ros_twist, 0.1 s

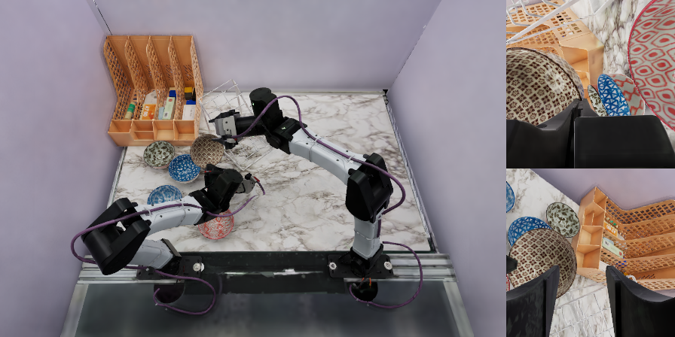R 350 156 277, 4 97 -23, 73 13 67, 51. L 308 177 127, 90 5 -43, -43 2 -90, 3. Camera -168 42 961, 49 -1 -87, -1 -100 0

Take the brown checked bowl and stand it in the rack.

right_twist: {linear: {x: 0.000, y: 0.000, z: 0.000}, angular: {x: 0.00, y: 0.00, z: 0.00}}
right_gripper: {position: 0.050}
left_twist: {linear: {x: 0.008, y: -0.022, z: -0.006}, angular: {x: 0.02, y: -0.01, z: -0.05}}
left_gripper: {position: 0.000}
